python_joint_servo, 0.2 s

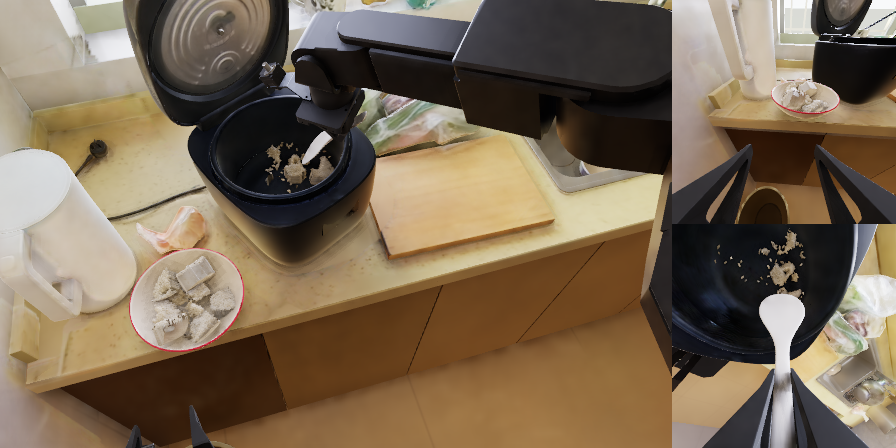R joints -98 8 115 -52 -97 7 76, 613 -76 251, 15 -17 -98, 75 -63 22, 16. L joints -28 1 10 119 4 -5 -15, 307 253 89, 97 7 -24, 7 -100 0, 70. Camera 113 71 773, 54 -15 -83, -27 -96 0
right.servo_j([-1.704, 0.137, 2.013, -0.907, -1.688, 0.115, 1.329])
right.gripper.move(0.016)
left.servo_j([-0.496, 0.011, 0.174, 2.076, 0.071, -0.087, -0.260])
left.gripper.move(0.070)

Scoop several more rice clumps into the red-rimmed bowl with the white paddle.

right.servo_j([-1.646, 0.053, 2.075, -0.796, -1.637, 0.137, 1.357])
right.gripper.move(0.000)
